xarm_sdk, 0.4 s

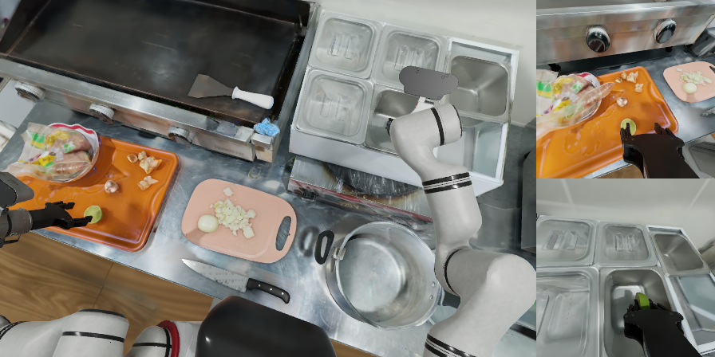R 611 -185 266, 57 -15 -81, -6 -99 14, 25. L 175 568 133, 43 -12 -89, -27 -96 1, 61. Camera 146 20 901, 34 11 -93, 31 -95 0
right.set_servo_cartesian([611.3, -184.6, 266.4, 170.4, -34.9, 1.8])
right.set_gripper_position(343)
left.set_servo_cartesian([175.4, 568.3, 133.2, 179.6, -26.7, -15.2])
left.set_gripper_position(832)

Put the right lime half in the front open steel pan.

right.set_servo_cartesian([615.7, -185.7, 251.4, 170.3, -35.0, 1.8])
right.set_gripper_position(257)
left.set_servo_cartesian([169.6, 583.1, 117.7, 179.6, -23.3, -11.5])
left.set_gripper_position(850)
